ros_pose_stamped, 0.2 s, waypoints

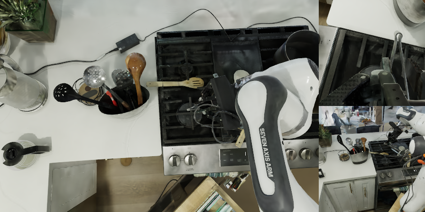R 435 -318 249, 36 46 -81, 87 -48 12, 21. Camera 422 -114 942, 16 -15 -98, -69 -73 0
pose: {position: {x: 0.4354, y: -0.3177, z: 0.2491}, orientation: {x: -0.811, y: -0.500, z: -0.286, w: 0.104}}
gripper: {position: 0.0208}

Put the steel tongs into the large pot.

pose: {position: {x: 0.4473, y: -0.3521, z: 0.2714}, orientation: {x: -0.823, y: -0.476, z: -0.294, w: 0.094}}
gripper: {position: 0.0000}
